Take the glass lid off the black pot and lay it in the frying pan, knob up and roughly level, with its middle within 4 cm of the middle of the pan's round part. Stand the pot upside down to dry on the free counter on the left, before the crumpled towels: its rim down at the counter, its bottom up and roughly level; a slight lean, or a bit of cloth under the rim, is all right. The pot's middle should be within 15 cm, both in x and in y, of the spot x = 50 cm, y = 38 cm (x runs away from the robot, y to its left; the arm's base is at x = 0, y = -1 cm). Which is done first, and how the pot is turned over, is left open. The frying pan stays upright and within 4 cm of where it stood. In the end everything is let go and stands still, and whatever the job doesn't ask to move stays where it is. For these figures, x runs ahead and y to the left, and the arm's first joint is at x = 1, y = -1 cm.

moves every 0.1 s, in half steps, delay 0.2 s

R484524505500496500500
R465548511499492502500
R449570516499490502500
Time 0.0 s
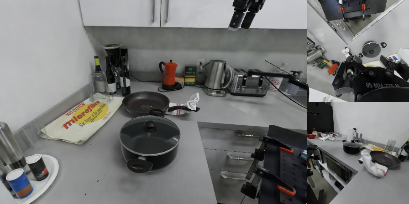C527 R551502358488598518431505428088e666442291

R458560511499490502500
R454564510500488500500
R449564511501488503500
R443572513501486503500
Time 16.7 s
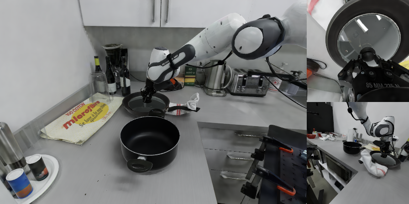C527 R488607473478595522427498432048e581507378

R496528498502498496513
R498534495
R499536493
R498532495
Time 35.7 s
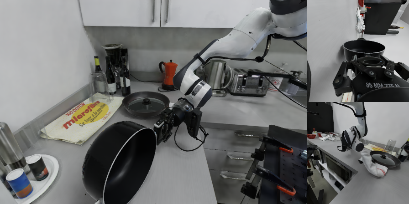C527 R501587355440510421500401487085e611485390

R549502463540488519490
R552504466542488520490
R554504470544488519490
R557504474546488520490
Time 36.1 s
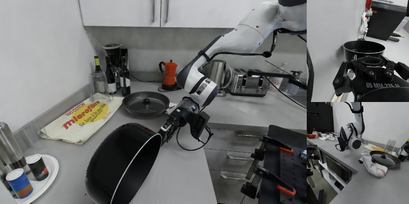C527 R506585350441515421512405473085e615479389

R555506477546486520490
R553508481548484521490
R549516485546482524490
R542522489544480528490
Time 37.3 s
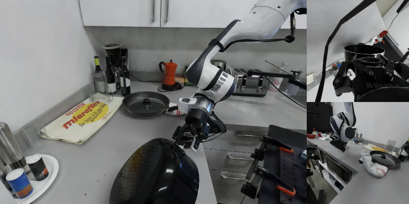C527 R522590340455540420557444440085e618466382

R492540514550468520490
R489548512550468522490
R486558513551468523490
R484566512551470523490
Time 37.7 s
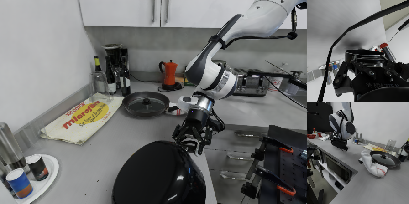C527 R525595341461554425569463438085e615464379

R483578511552474521490
R479582509549476519490
R477566506537482515490
R474560502525484513490
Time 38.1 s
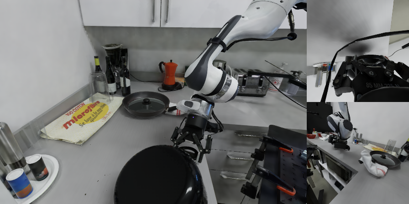C527 R526605343464569437578485439085e612465379

R475554500518488509490
R475552500511488508490
R473548499510488507490
R470542497508488506490
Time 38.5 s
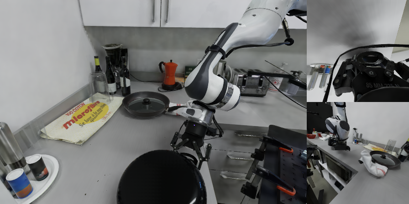C527 R527613343465574443581493441085e609468380

R468538497508490506490
R468534497507490508490
R468532497507490508490
R468530497507490508490
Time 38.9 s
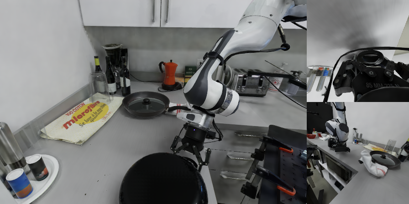C527 R527617343466576445582495442085e607472382

R468530497505490507490
R468524497503490506490
R469518495503492506490
R469514495503492506490
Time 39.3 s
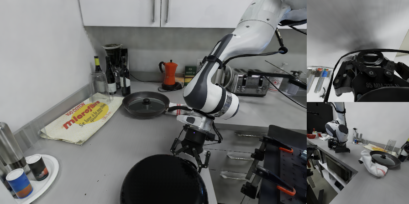C527 R527620344466577446582497443085e606474383

R469510495503492506490
R469510495503492506490
R469508495502492505490
R472508494502494505490
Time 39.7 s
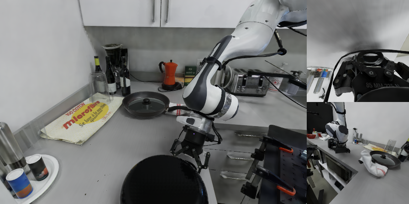C527 R526621344466577446583498444085e606475383

R480508496
R488504501
R496502503
R499498506
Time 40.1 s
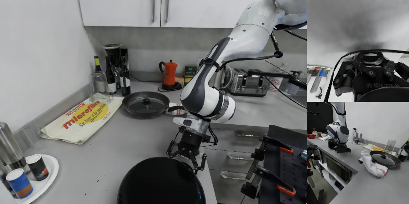C527 R523622342466577446585500447085e604477384

R502496505
R502496505
R502496505
R502496505
R502496505
R502496505
R502496505
R500496504
R501496503
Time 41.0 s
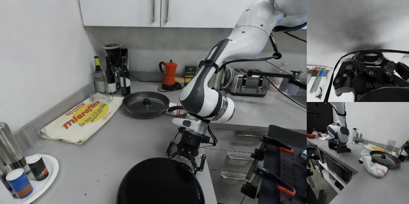C527 R523622343465577446585500447085e604478384

R500496500
R499496497
R499496497
R499496497
R499496497
R499496497
R499496497
R500496496
R500498496
R502498496
R503498495
R503500495
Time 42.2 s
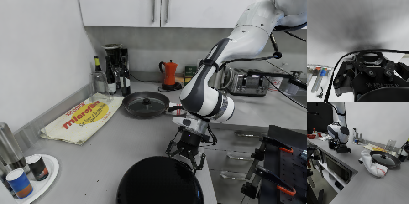C527 R523622344465577446584501446085e604478384

R503500495498500499514
R502500496
R502500496
hold
R507504499
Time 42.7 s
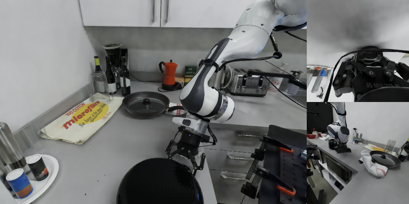C527 R522621343465577446584501446088e604478384

R508506502
R508506502
R505506503
R505506503
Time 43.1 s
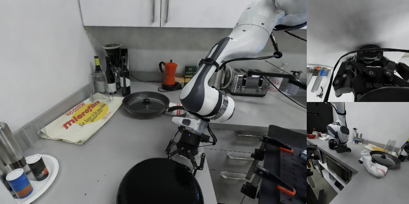C527 R522621343465576446584500446088e604477384

R504506502
R510484512
R516462525501498498500
R520438531513498493500
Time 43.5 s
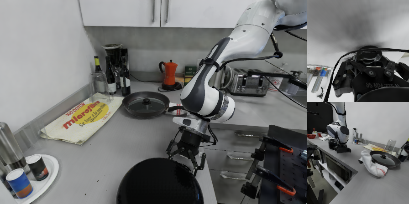C527 R523621343465576446584500446088e605476383

R522420532524498485500
R517408518532498478500
R513400505537498477500
R508422498531496480500
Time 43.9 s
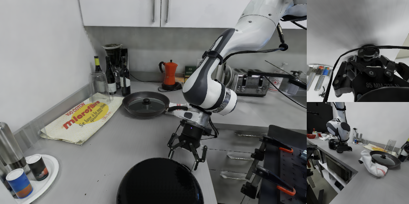C527 R525614349468580450583500445088e606467377

R509450496523496487500
R511476501514498491500
R511494506505500496500
R508502506
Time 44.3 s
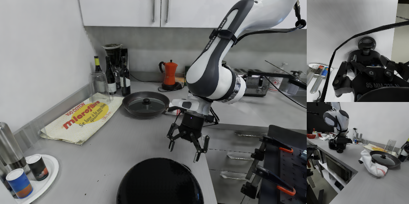C527 R525604347474588460584501446088e603454363

R500504504
R497502501
R492500498
R493500496
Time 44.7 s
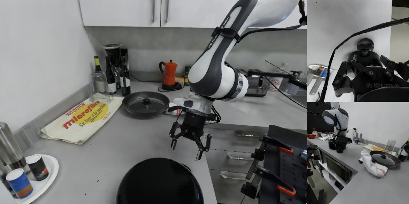C527 R527604349475589461584500446088e604453362

R493500496
R493500496
R492500498
R494500499
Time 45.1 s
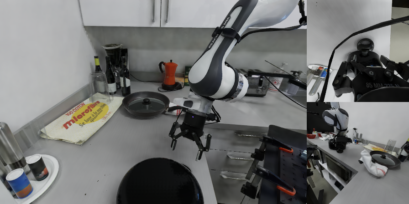C527 R527604348476589461584500446088e604453362

R495500502
R495500502
R496500500
hold
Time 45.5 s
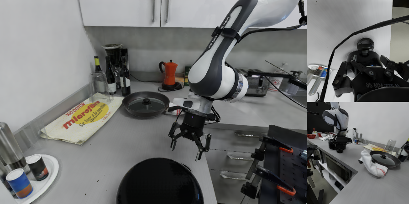C527 R526604348475589461584500446088e603453361

hold
hold
hold
hold
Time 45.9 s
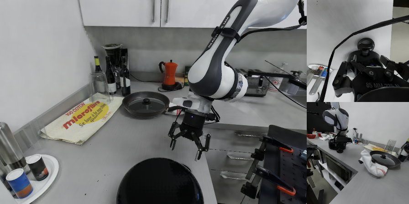C527 R526604348475589461584500446088e603453362

hold
hold
hold
hold
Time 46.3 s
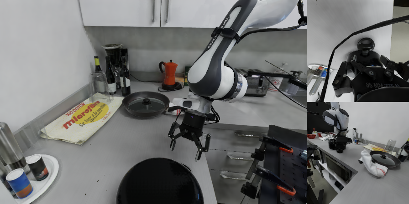C527 R526604348475589461584500446088e603453362

hold
hold
hold
hold
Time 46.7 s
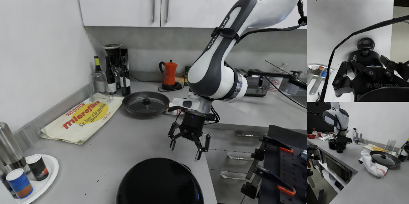C527 R526604348475589461584500446088e603453362

done
